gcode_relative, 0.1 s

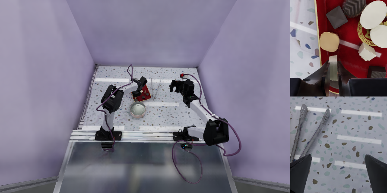R 376 -227 182, 91 18 -38, 16 -98 -8, 88. L 354 114 33, 37 24 -90, 33 -94 -11, 12. Camera -177 48 959, 49 -3 -87, 0 -100 3

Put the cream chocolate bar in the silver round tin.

T2 G91 G1 X0.0 Y0.0 Z0.0 A0.1 B0.2 C0.0 S0.5
